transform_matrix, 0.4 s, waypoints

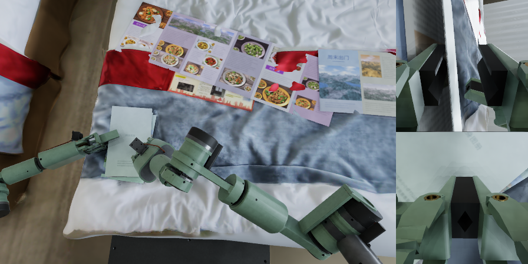R 445 145 30, 32 46 -83, 81 -58 -1, 0. L 478 233 32, 48 -85 -20, -4 -25 97, 26. Camera 302 -70 734, 27 7 -96, 7 -100 -6
right matrix: 0.484 0.813 0.323 0.445 0.669 -0.582 0.462 0.145 0.564 -0.007 -0.826 0.030; gripper: 0.000
left matrix: 0.874 -0.042 0.485 0.478 0.460 -0.252 -0.851 0.233 0.158 0.967 -0.201 0.032; gripper: 0.026

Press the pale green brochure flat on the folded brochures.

right matrix: 0.483 0.814 0.324 0.445 0.669 -0.581 0.463 0.146 0.565 -0.006 -0.825 0.030
left matrix: 0.874 -0.043 0.485 0.478 0.461 -0.243 -0.853 0.233 0.154 0.969 -0.193 0.033; gripper: 0.034
